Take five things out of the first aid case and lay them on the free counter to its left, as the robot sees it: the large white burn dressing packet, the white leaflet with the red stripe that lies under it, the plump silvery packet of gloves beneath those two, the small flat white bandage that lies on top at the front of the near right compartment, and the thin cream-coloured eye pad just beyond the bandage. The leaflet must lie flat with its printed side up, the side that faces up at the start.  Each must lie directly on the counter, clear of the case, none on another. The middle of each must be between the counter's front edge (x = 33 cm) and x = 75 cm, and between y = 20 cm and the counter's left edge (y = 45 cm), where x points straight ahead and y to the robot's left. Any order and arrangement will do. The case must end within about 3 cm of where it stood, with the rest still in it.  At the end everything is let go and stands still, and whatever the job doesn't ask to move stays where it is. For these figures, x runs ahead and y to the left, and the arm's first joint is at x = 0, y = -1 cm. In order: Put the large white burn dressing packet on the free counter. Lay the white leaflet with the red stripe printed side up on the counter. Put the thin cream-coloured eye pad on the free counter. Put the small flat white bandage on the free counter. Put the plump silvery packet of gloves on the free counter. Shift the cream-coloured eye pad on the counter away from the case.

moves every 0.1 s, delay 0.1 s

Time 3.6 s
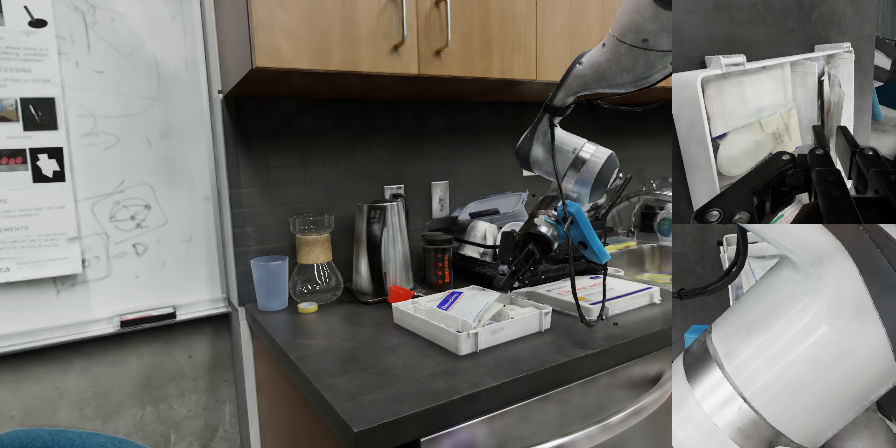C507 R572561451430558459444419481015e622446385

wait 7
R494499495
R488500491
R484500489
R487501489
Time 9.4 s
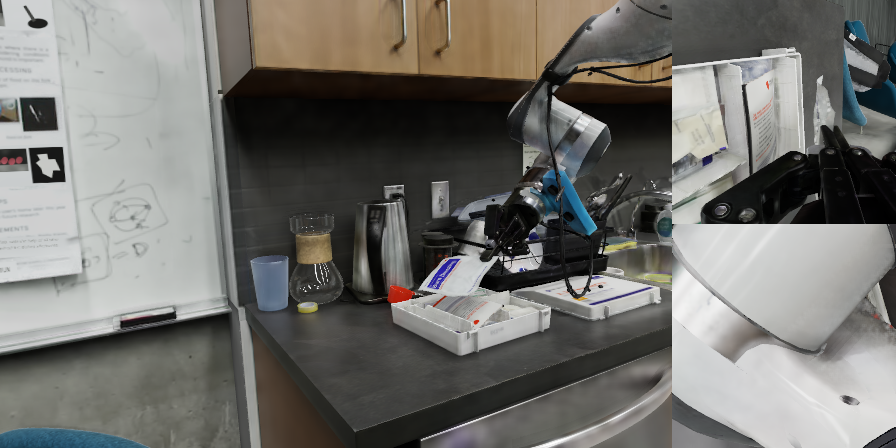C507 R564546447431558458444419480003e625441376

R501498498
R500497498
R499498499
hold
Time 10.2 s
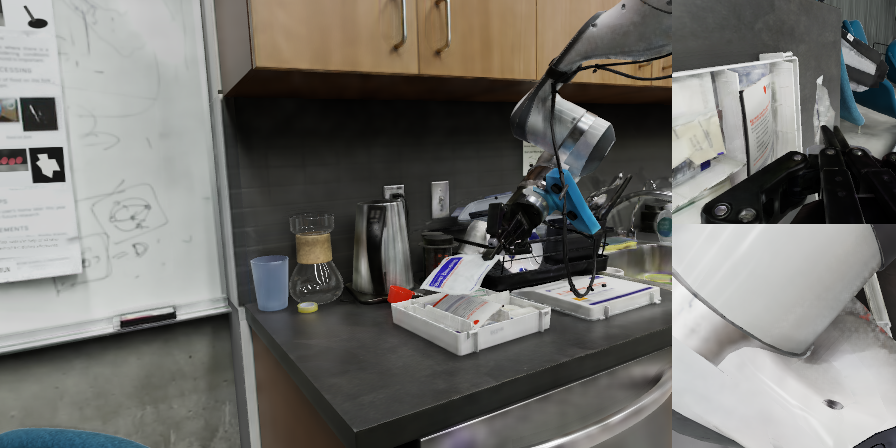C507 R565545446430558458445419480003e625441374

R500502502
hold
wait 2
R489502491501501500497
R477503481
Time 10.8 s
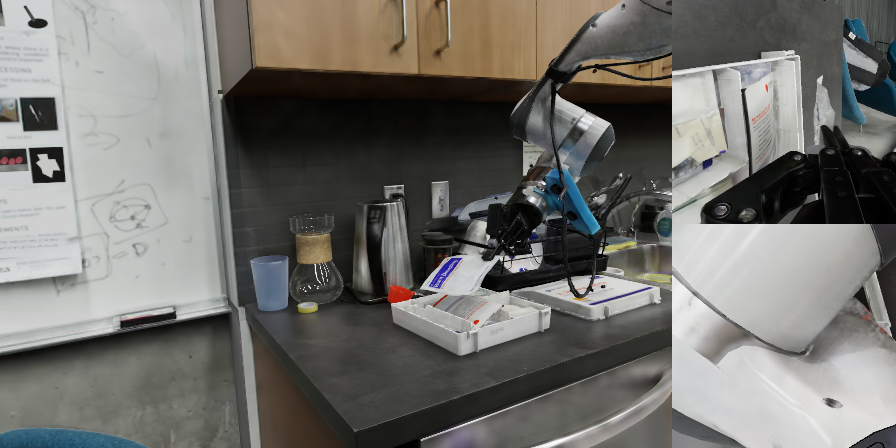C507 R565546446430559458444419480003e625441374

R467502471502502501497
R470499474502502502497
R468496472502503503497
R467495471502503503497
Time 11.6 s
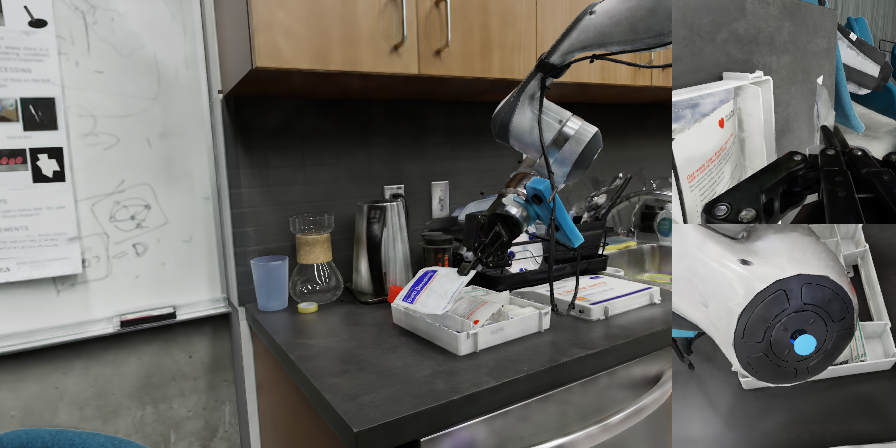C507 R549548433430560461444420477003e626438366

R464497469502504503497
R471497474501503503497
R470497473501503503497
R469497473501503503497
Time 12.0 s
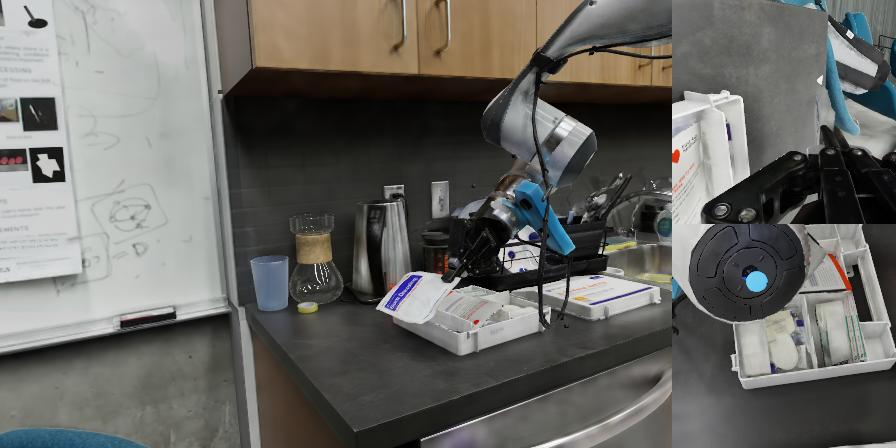C507 R540549425429560463445420477003e626437361

R465498470502504503497
R472498475502503502497
R471499473502503502497
R470498473502503503497
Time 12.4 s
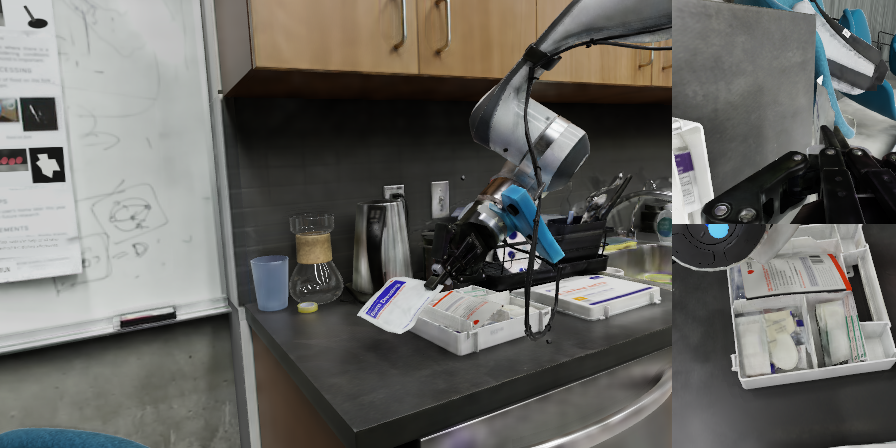C507 R532549418428560465445420476003e625436359

R466499470502504503497
R473499476501503503497
R473503474502502503497
R471506475502502503497
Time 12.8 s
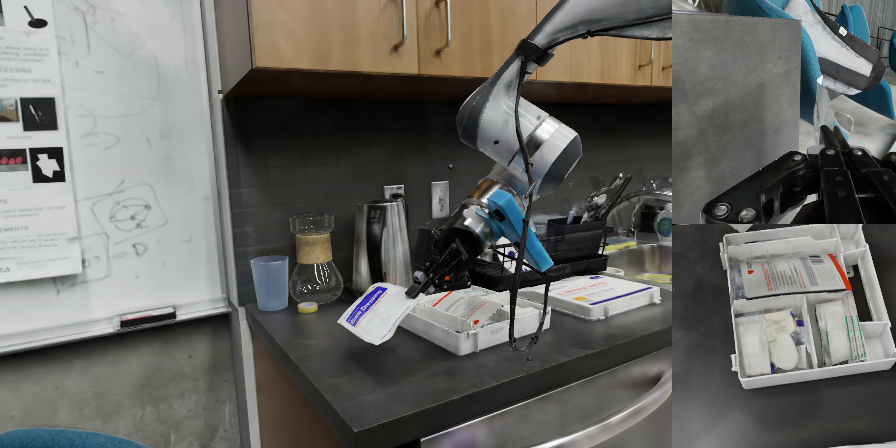C507 R522550409427560467445420476003e624436356

R468510473503503503497
R471523477503503503497
R477536483503502503497
R483544491503502502497
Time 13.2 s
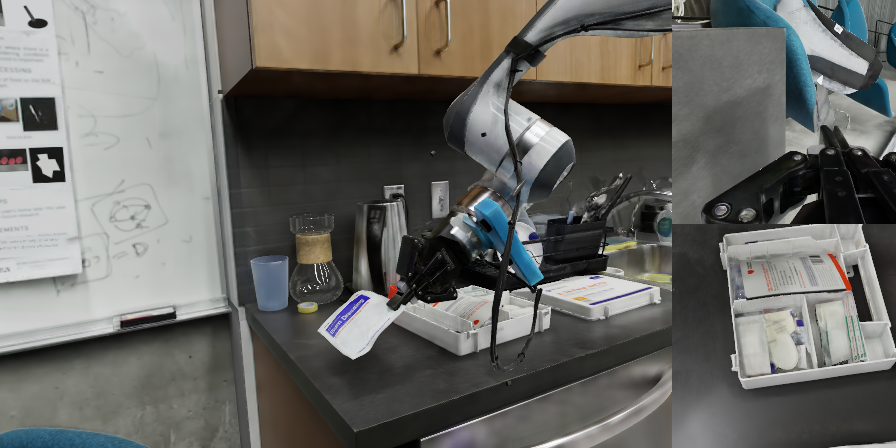C507 R514552401425559470446419476003e622436355

R490546499503501501497
R492543503503501499497
R494535506504501495514
R495528507506501491513
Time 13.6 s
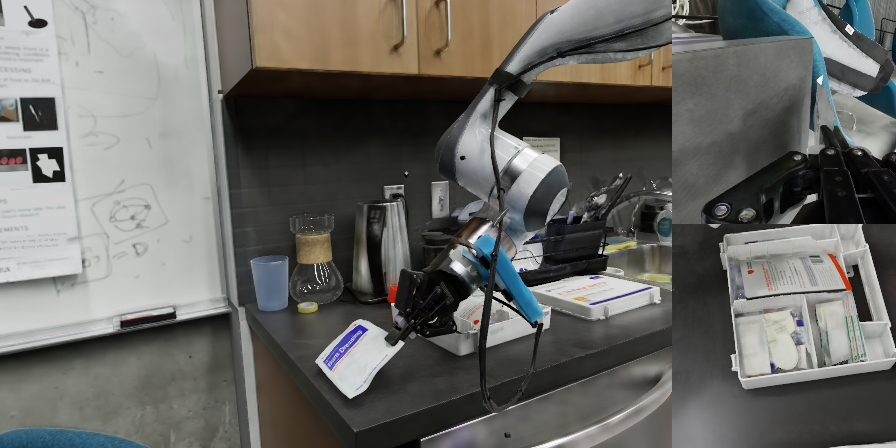C507 R513564399426560471445420475003e616438359

R495523507507501489513
R497521505507501487500
R497516503505501490500
R500512504504501491500
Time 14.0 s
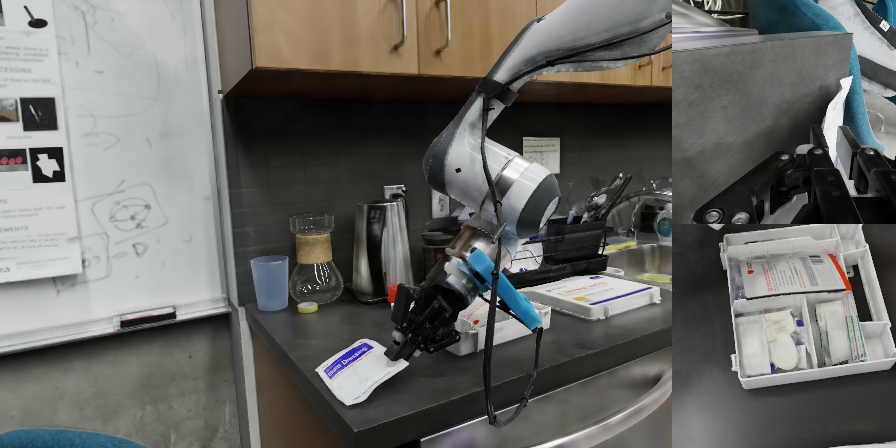C507 R514570400431568476438427471016e613439361

R502509505503501493500
R505507507502501494500
R505505506502500494500
R506504505502500495500
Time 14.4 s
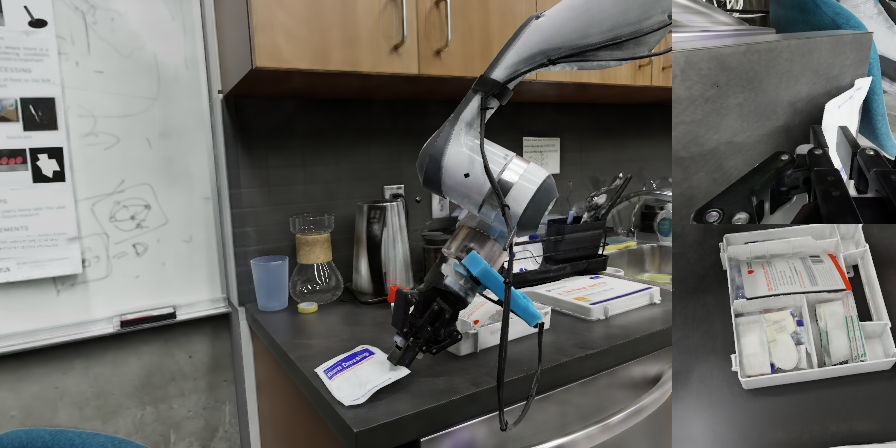C507 R516572401437575479432434469016e612439360

R507503505502501495500
R506502504501501496500
R504501502501501497500
R503500500
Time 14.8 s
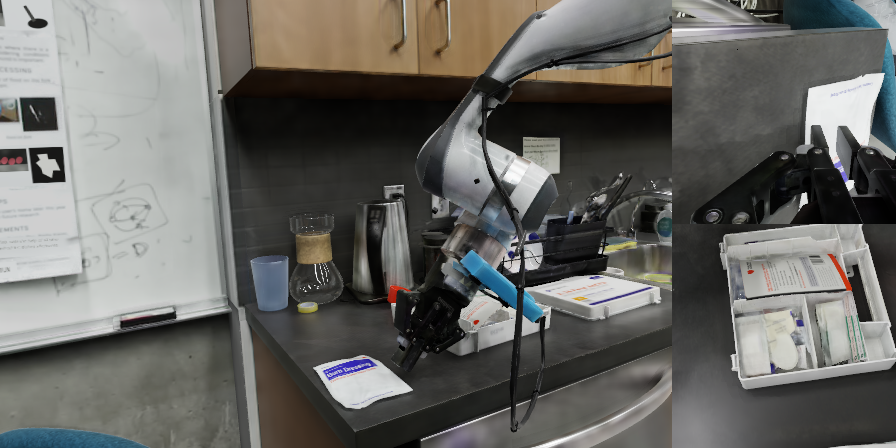C507 R517573403440578480429437468016e612439360

hold
hold
R501500498
R501500498
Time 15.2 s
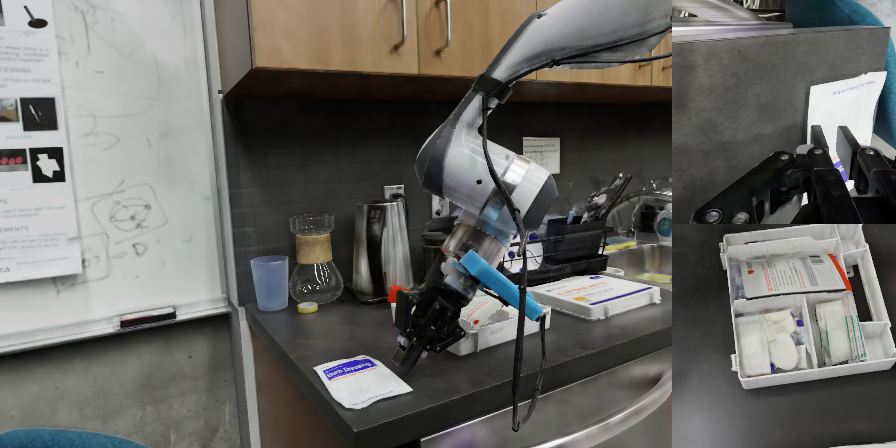C507 R517573403441578481428438468016e612439360

R502500498
R502500500
R502500501
hold
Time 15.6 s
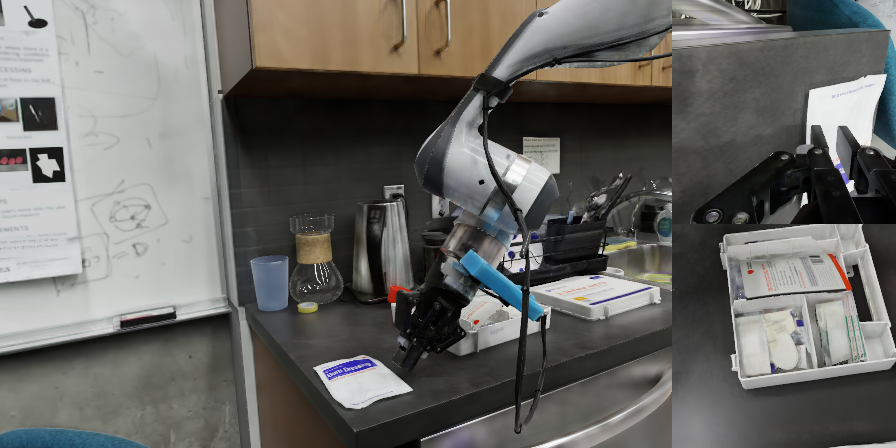C507 R518573403441579481428439468016e612439359

hold
hold
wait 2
R500477500501501502500
R500454501501502504500
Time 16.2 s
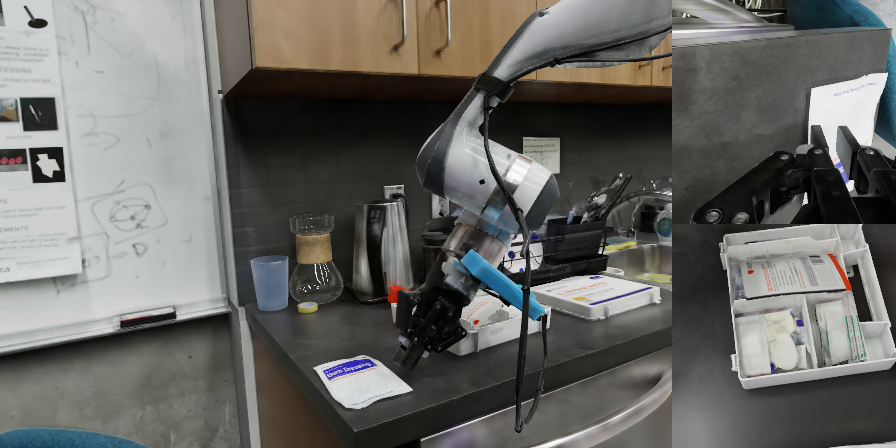C507 R518573403441579481428439468016e613439359

R509442515502503506500
R520439528503504508500
R529456536502504508500
R534475540501504507500
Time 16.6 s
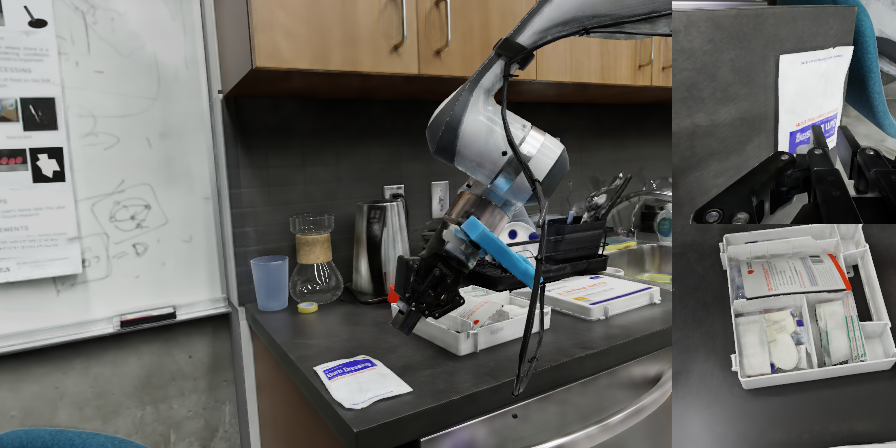C507 R519559409437577486430437468016e621436354

R533490540500502506500
R523499528500500504500
R520502529501499504500
R519501531501499504500
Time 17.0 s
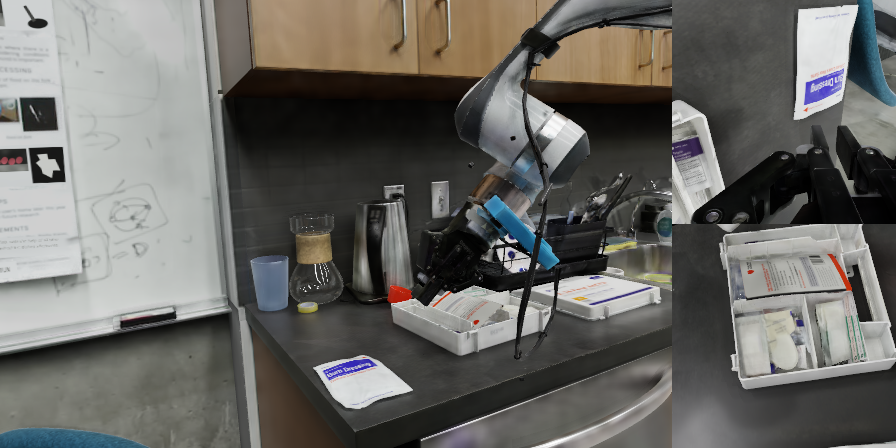C507 R528554420433573490431433471016e627435352

R521501537502499504500
R516501532501499504500
R516501536502499504500
R516501540502499505500
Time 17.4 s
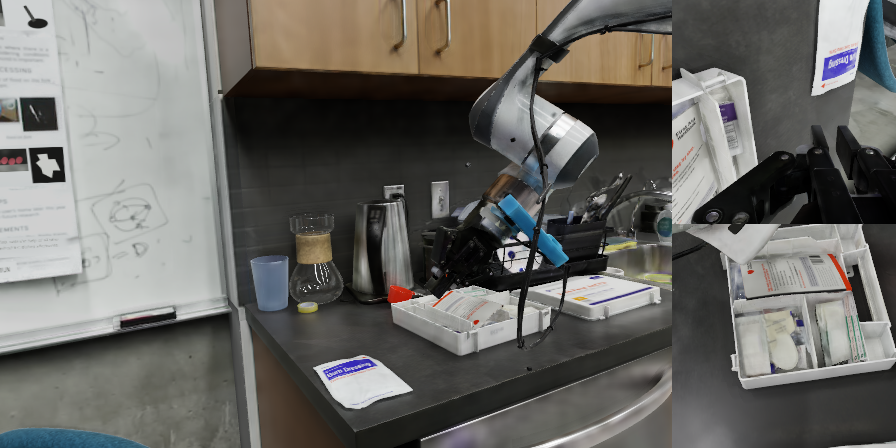C507 R535554427431572492432432471016e628435353

R518501545502500505500
R514502538501499504500
R515503540502499504500
R515503541502499504500
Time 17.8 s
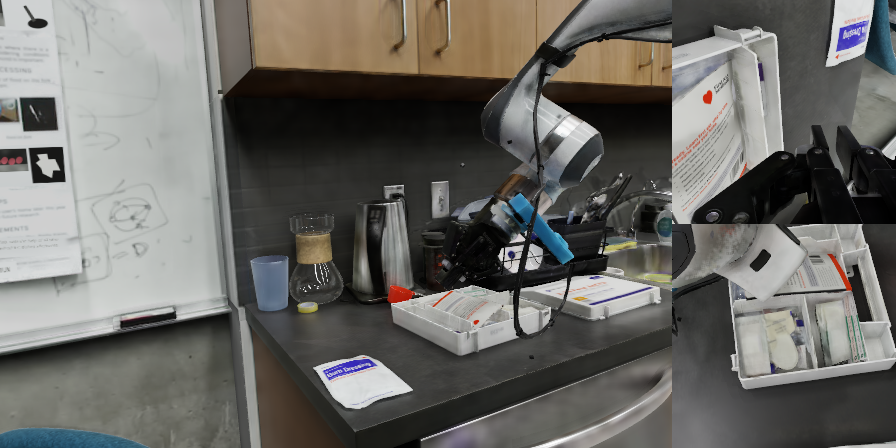C507 R541553436428569495434430472016e628436356

R518502546502500505500
R514502538502499504500
R515503541502499504500
R516503542502499504500
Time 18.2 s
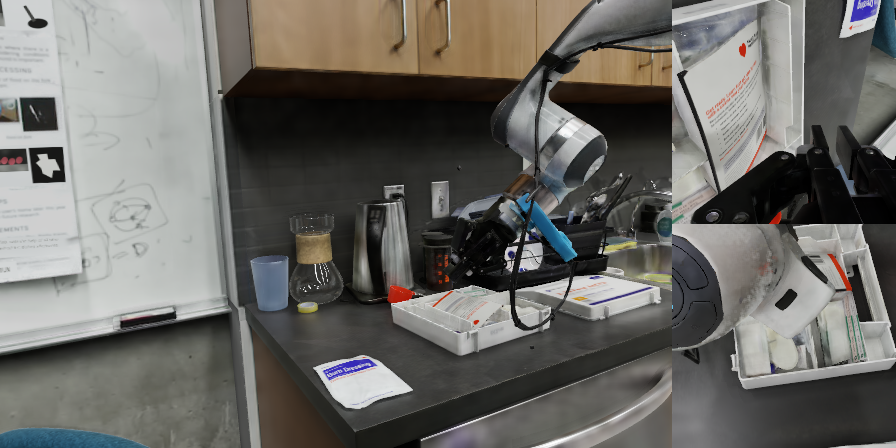C507 R548552447426567498436428473016e627436360

R519502547502499504500
R515503539502499504500
R516507541503499504500
R515510541503500505500
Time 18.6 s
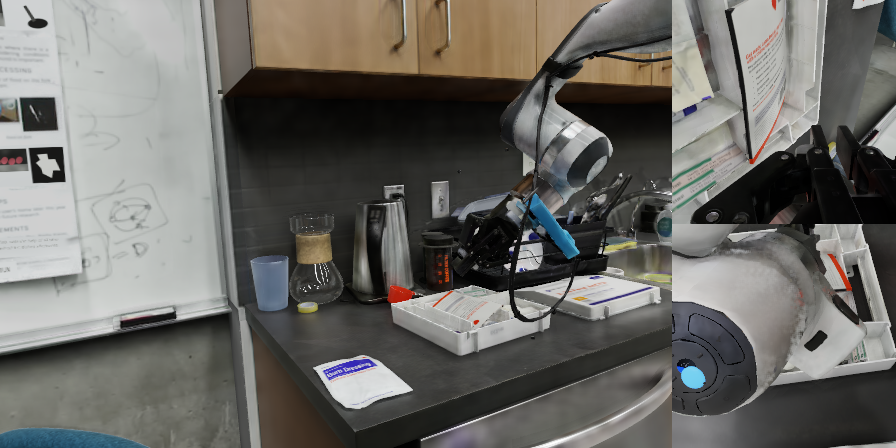C507 R554552457424565500438427473016e626438365

R515512542503500505500
R511511538502500505500
R505516530502500505500
R499519522503500505500
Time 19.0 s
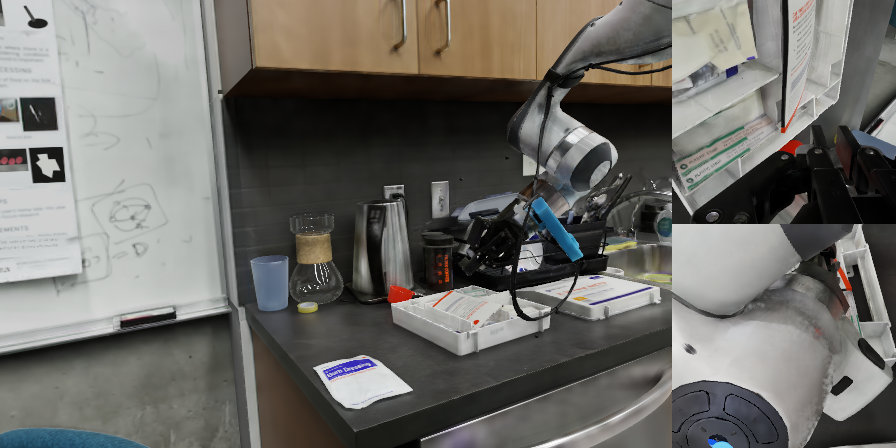C507 R559554465423564502438426473016e625440371

R495521516503500505500
R494520513502500505500
R495516513502500505500
R495513513502500505500
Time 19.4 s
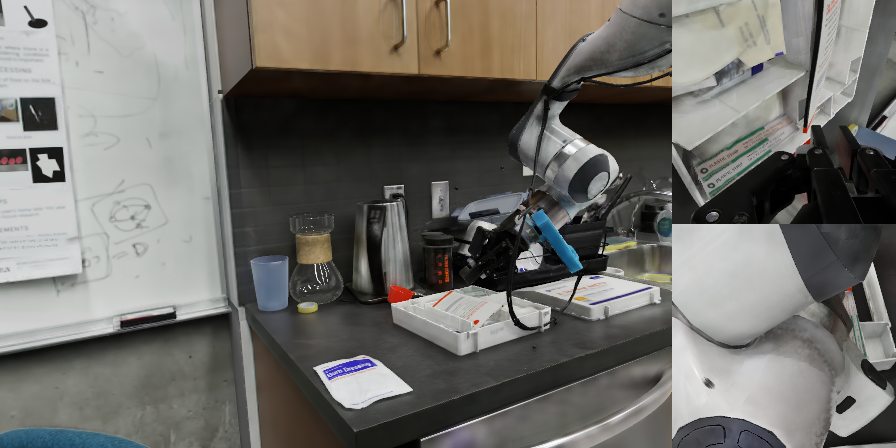C507 R560559467422563502439425473016e622441375

R496511513503500505500
R496511513503500505500
R496511513503500505500
R496509512502500504500
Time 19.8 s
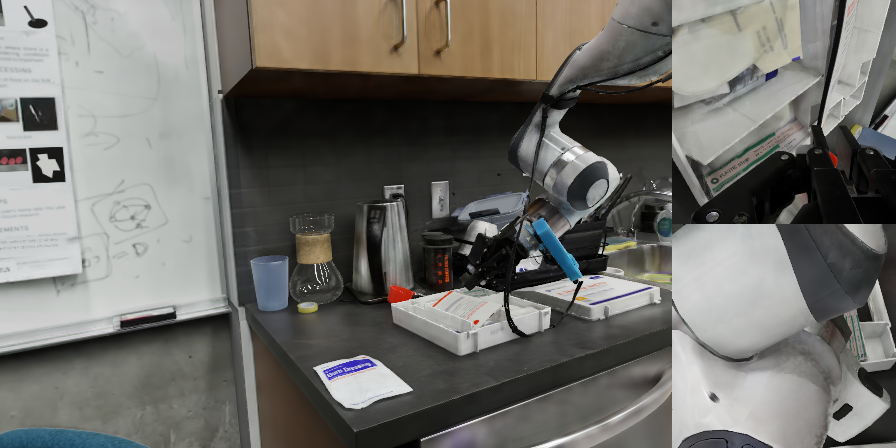C507 R560562467421562503440425472016e621442377

R495507512502500504500
R495504512502500504500
R495502512502500504500
R495501512502500504500
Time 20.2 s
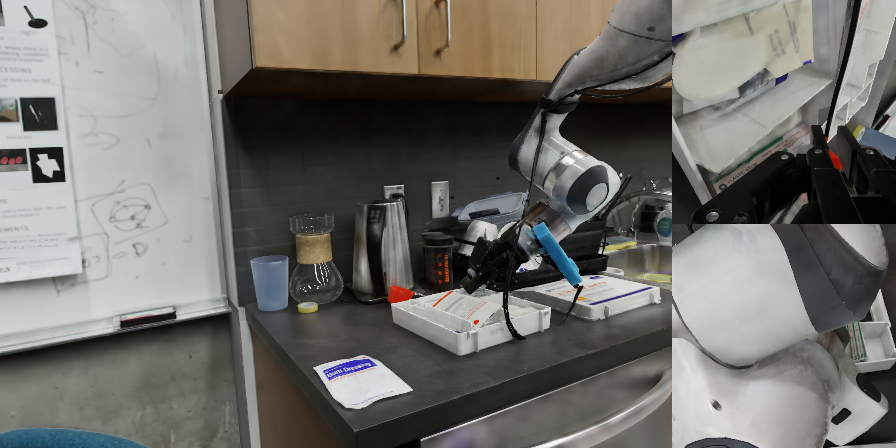C507 R560564467421561503440425473016e621443378

R495501512502500504500
R496502510502500503500
R497503507
R498503503
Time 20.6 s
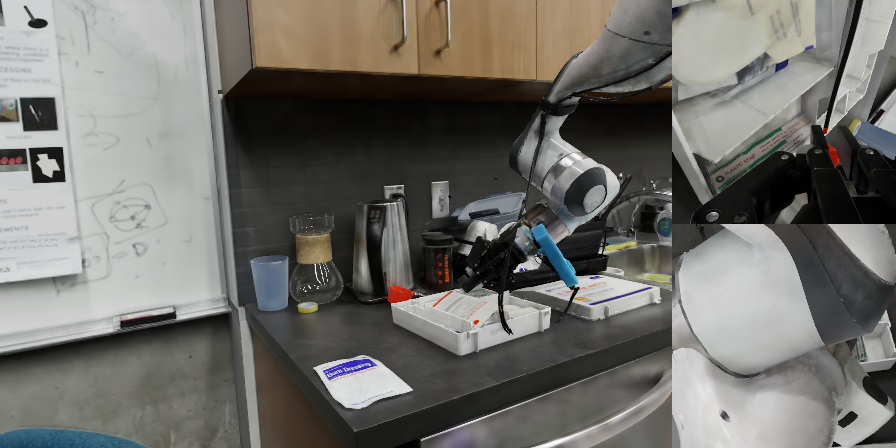C507 R559564470419559504443423471016e620444380

hold
hold
R500498499
R501497499
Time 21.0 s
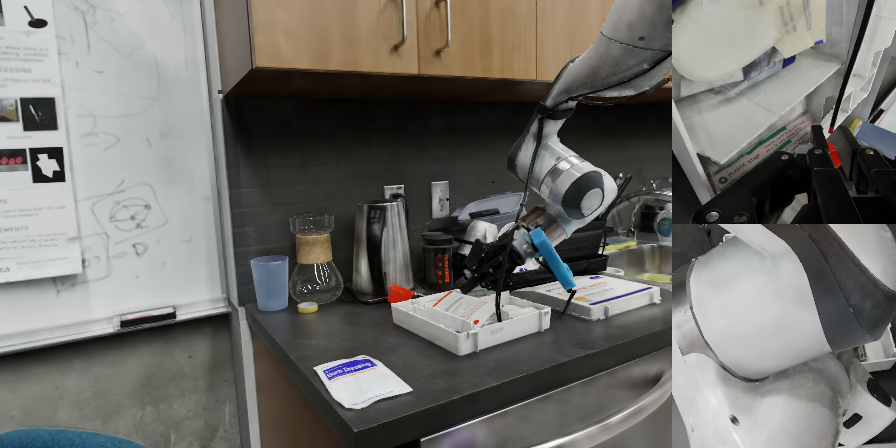C507 R559565470419558504443423471016e620445381

R501498499
R501498499
R501498499
R501498499
R501498499
R501498499
R498498496
R494499494
R491500491
R488501489
R486500487
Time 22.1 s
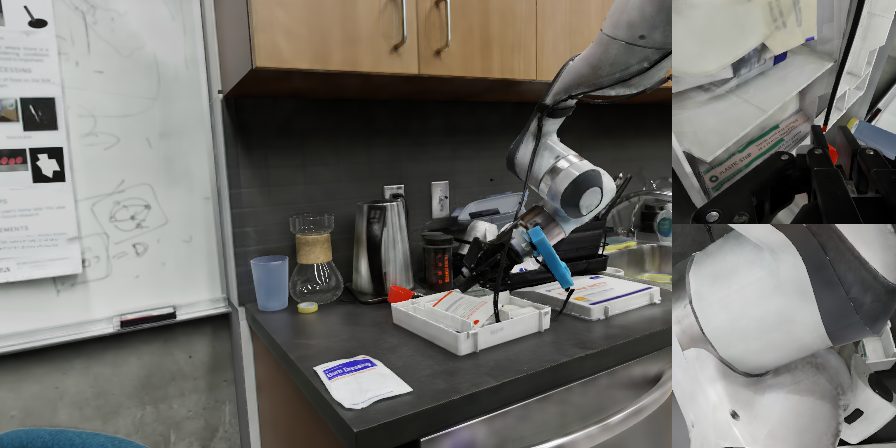C507 R557564470418558504444423471016e620445381

R485498487
R483491486
R481485486
R485488487
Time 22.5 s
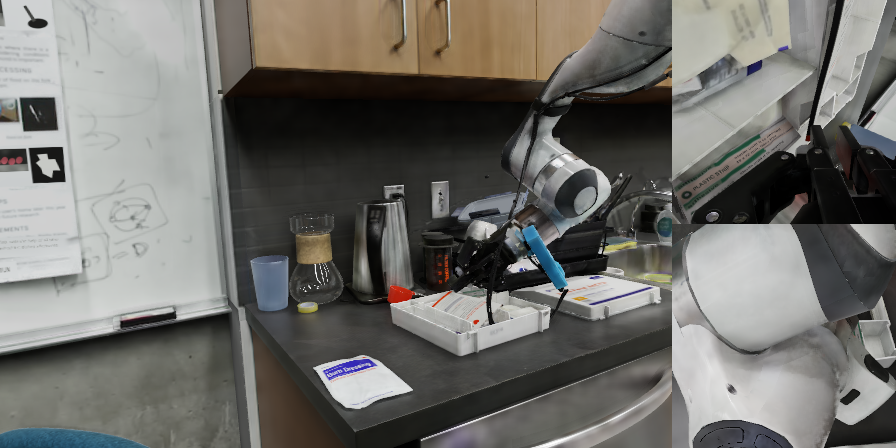C507 R553563468418557504445422470016e619444379

R491492490
R497498493499502498484
R501502495499502498484
R501504496499502498486
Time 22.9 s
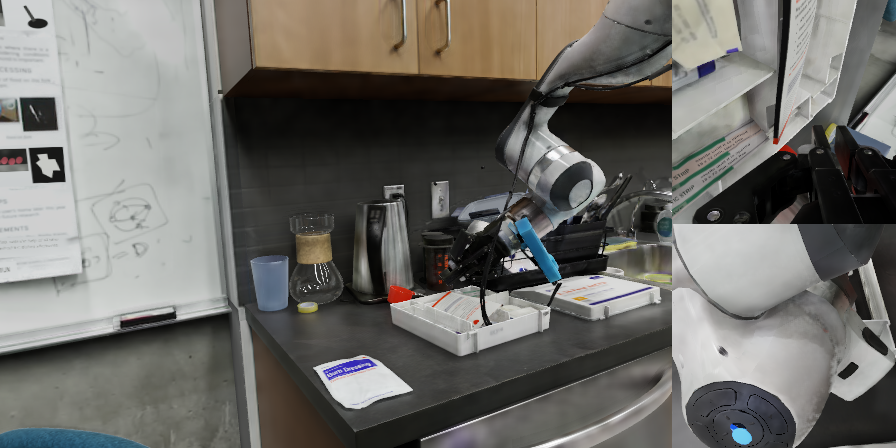C507 R549559466418557504445422469009e620442376

R501505496499502498495
R500503497
R499501497
hold
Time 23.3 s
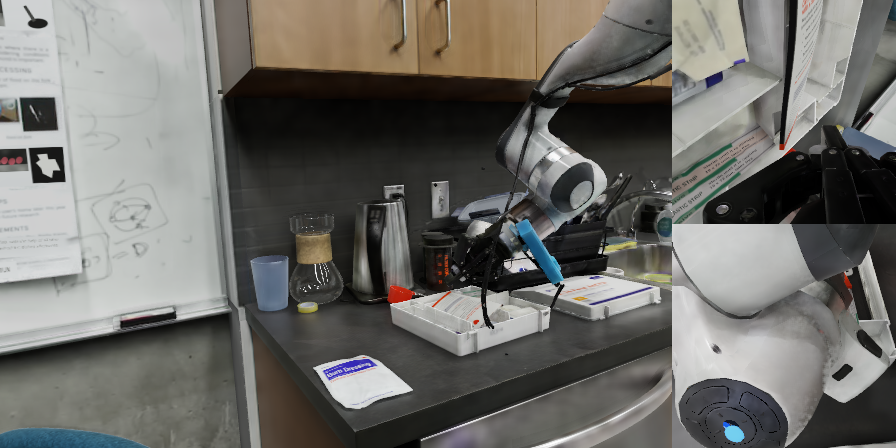C507 R550560465419558504443423471000e620442376

hold
hold
hold
hold
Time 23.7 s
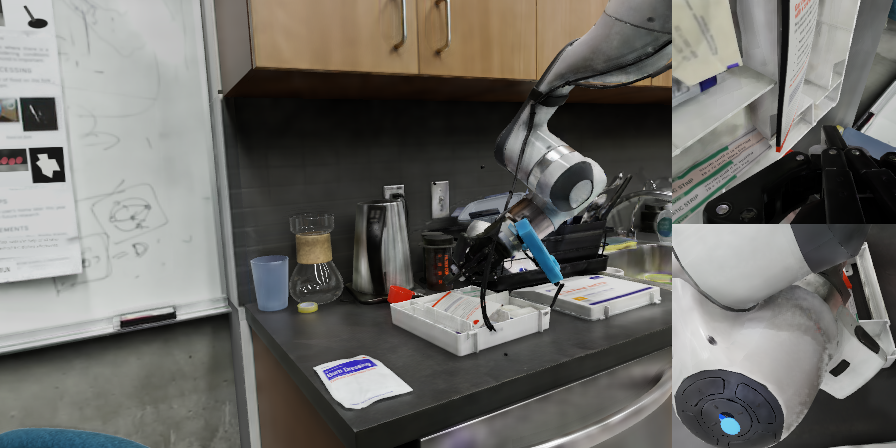C507 R550560465419558505443423471000e620442375

R501487501
R502473502
R502459502
R504452501
R505463499
R505478498
